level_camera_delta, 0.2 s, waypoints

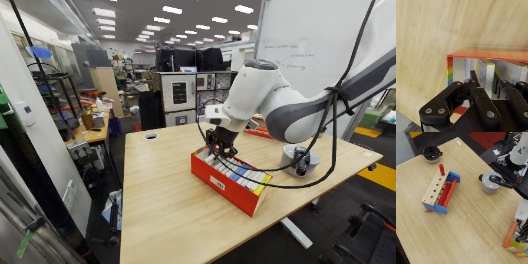R 70 319 437, -21 93 29, 67 35 -65, 27. Camera 406, 1 45 89, 100 -2 0

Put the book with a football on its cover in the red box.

R501498501500500500500
